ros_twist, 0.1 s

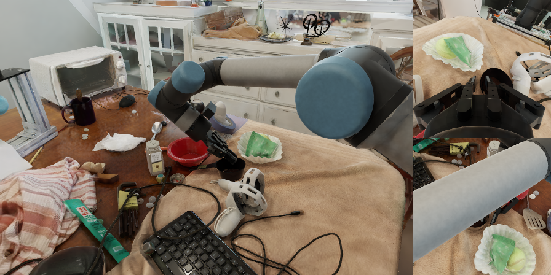R 675 -78 46, -73 -21 -65, -43 88 20, 22. Camera 381 527 518, 45 -73 -52, -85 -52 -1

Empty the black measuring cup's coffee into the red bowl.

twist: {linear: {x: 0.000, y: 0.000, z: 0.000}, angular: {x: 0.00, y: 0.00, z: 0.00}}
gripper: {position: 0.022}
